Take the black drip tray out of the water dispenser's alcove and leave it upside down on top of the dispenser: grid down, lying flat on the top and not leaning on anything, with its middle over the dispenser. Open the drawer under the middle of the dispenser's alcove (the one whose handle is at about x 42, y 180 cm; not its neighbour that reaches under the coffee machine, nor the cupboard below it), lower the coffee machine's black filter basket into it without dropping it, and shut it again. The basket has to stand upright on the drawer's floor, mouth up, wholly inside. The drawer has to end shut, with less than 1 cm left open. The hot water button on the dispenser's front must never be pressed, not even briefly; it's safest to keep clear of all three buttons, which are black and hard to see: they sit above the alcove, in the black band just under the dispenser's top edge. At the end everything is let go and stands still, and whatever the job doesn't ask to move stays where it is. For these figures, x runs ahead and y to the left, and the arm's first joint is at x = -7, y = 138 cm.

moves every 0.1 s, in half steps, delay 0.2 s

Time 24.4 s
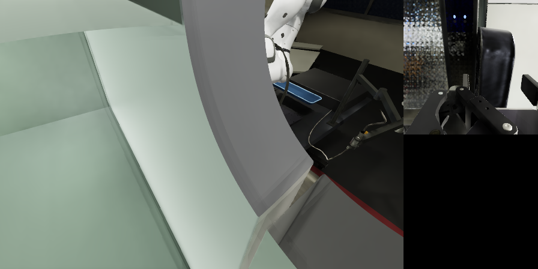C541 R490580412404500471500400502070e608529520

R562510519484526472500
R556532507478530469460
R554548492474530467460
R550562478470528467460
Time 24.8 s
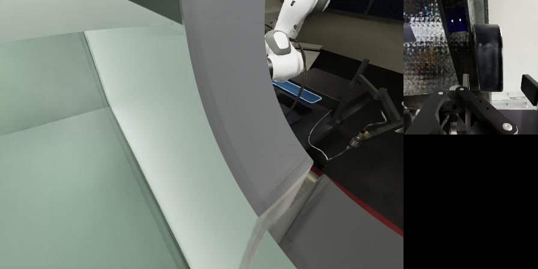C541 R501580415402509481489401512069e614532526

R544572465464526466468
R541582457461526468477
R541588453458526468487
R541590450458528468500
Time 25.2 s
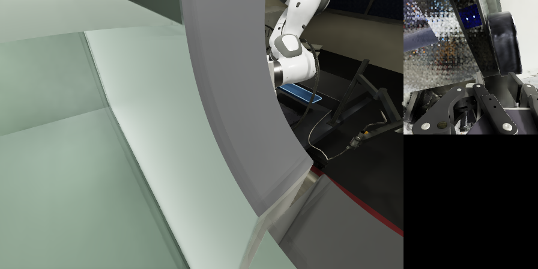C541 R508587415402519491479407530033e613531524

R541590450457528466500
R544588450459528465500
R544588450459528465500
R545588452459528465500
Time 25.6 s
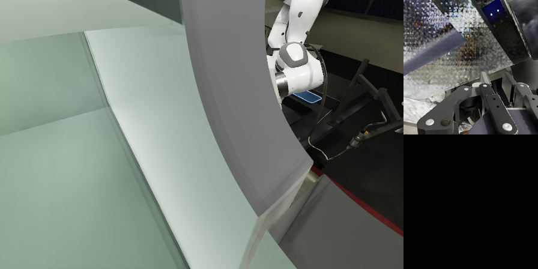C541 R514600410405530497472420553025e607528516

R548588453458530468500
R548588453458530468500
R548590453458530468500
R548590453459530465500
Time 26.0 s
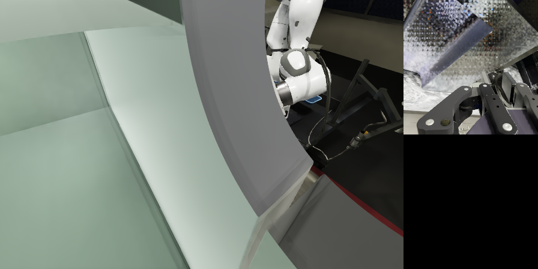C541 R520612405410543500470438572025e601526508

R548590453459530465500
R548592448457528466500
R549592447456528464500
R548594445456526464500
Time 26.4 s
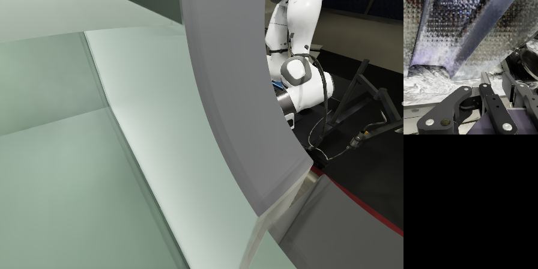C541 R525624401416554501475459587025e595526502

R548594445456528464500
R547594447457528466500
R545594445457528466500
R544594443457528466500
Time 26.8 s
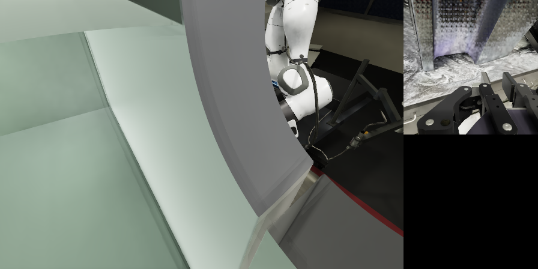C541 R531637396423564498483483597025e590526495

R541594441456526469500
R537594439455526470500
R536596437456526471500
R534598438456526471500
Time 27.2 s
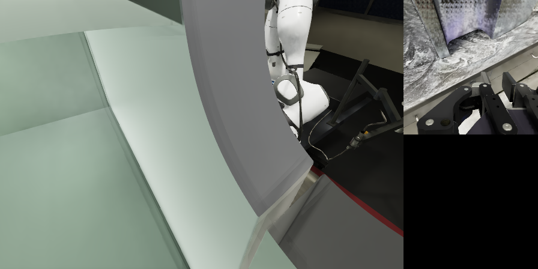C541 R537650391432573493496506600025e583527489

R533598436457526470500
R523574447469520477500
R522574448469520477500
R523576443466520477500
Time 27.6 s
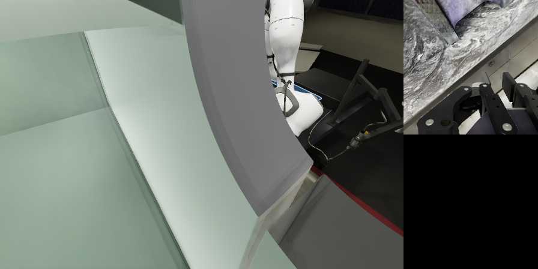C541 R542662385439578484510527596025e575530481

R519560452473516480500
R521572451473518480500
R522578445467520478500
R521564451473516484500
